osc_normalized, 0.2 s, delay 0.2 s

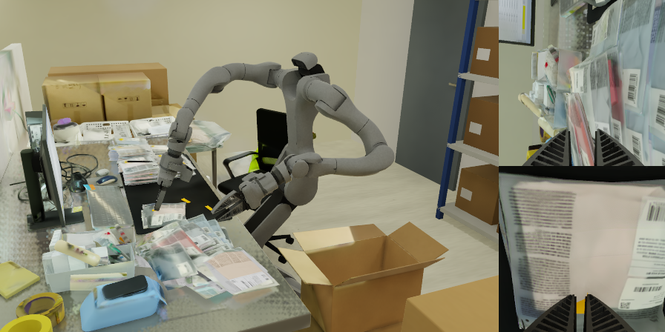R 392 8 46, 34 -7 -94, 18 98 0, 9. L 226 334 136, 90 -1 -44, -44 -6 -90, 25. Base. Camera 615 1715 841, -33 -88 -34, -94 35 0

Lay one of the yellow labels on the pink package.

[-0.004, -0.004, -0.002, 0.000, 0.000, 0.000, 0.51, 0.000, 0.000, 0.000, 0.000, 0.000, 0.000, 0.57, 0.000, 0.000, 0.000]
